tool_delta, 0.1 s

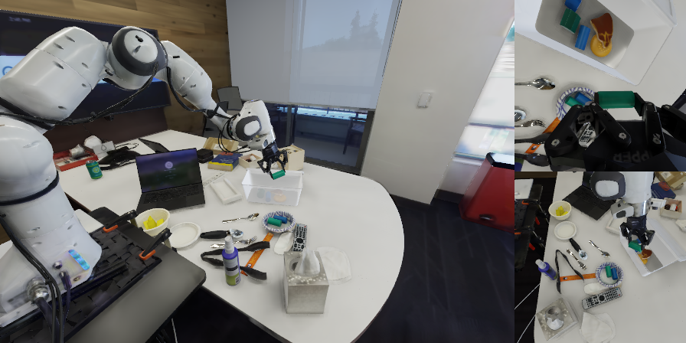R 87 447 849, 31 95 4, 91 -31 26, 59. Camera 654, -1 46 89, 100 2 0

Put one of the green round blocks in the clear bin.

R539517511497500510460
